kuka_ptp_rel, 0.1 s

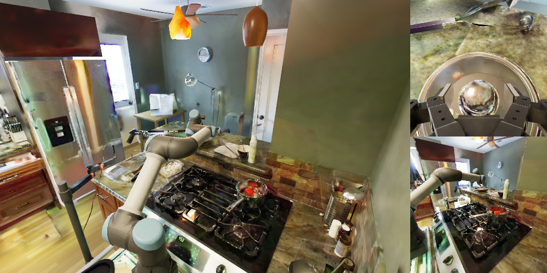R joints -165 -34 40 -138 -85 -5, 903 407 468, 62 26 -74, 37 -93 -1, 66. Camera -321 -493 1070, 75 53 -39, 57 -82 0

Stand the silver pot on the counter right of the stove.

PTP_REL {A1 -0.14, A2 -1.62, A3 2.05, A4 -0.39, A5 0.09, A6 -0.10}
GRIP(66.1)
